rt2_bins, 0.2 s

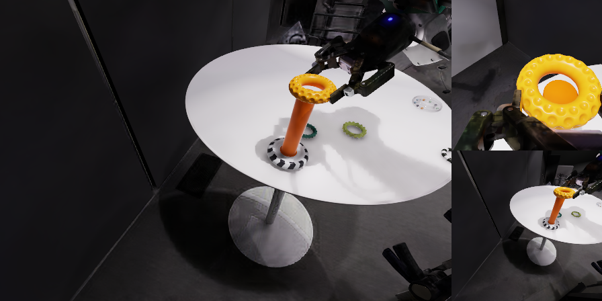R 568 192 203, 8 81 -57, 100 -9 0, 79. Camera 294 519 431, 62 -29 -73, -42 -91 0

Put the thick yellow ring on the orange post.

0 128 129 114 128 128 128 141
